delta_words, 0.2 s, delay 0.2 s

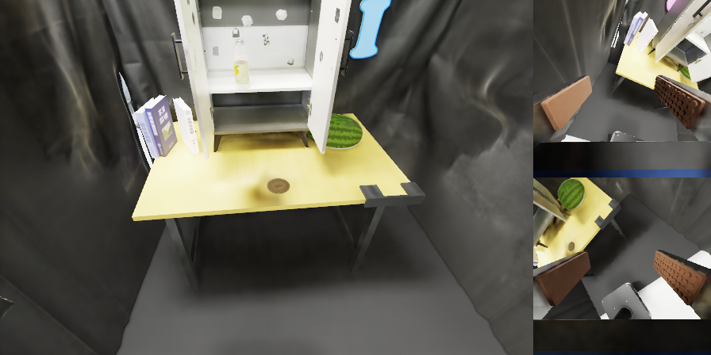R 511 292 225, 3 82 57, 78 34 -53, 75. L -525 299 300, -1 64 77, 88 -36 31, 75. Base. Camera 748, 0 64 77, 100 0 0

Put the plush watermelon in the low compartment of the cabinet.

R down 17 tipaway 0 L down 18 near 1 tipaway 0
